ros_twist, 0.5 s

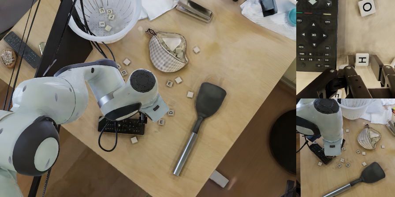R 456 -278 16, 0 0 -100, 100 -2 0, 31. Camera 123 -298 1421, 26 0 -97, 0 -100 0

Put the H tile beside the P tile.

twist: {linear: {x: 0.000, y: 0.002, z: -0.003}, angular: {x: 0.00, y: 0.00, z: 0.00}}
gripper: {position: 0.026}
